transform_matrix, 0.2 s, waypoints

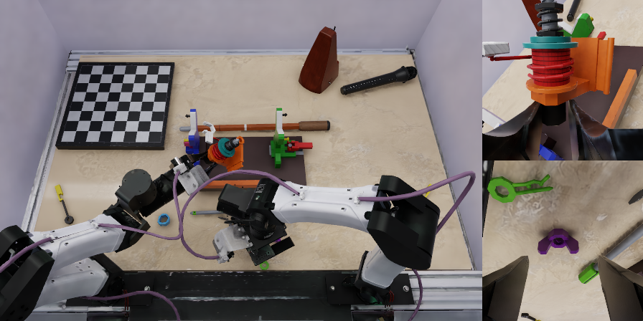R 126 -82 46, 1 2 -100, 89 46 1, 72. L 265 65 173, 61 -79 1, -70 -54 -46, 25. Camera -165 -13 957, 48 1 -88, 0 -100 -1
right matrix: -0.463 0.886 0.007 0.126 0.886 0.463 0.016 -0.082 0.011 0.013 -1.000 0.046; gripper: 0.072
left matrix: -0.366 -0.705 0.608 0.265 -0.272 -0.544 -0.794 0.065 0.890 -0.456 0.007 0.173; gripper: 0.025

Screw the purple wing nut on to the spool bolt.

right matrix: -0.460 0.888 -0.002 0.124 0.888 0.460 -0.003 -0.089 -0.002 -0.003 -1.000 0.027
left matrix: -0.370 -0.705 0.606 0.265 -0.276 -0.539 -0.796 0.064 0.887 -0.461 0.005 0.172; gripper: 0.013
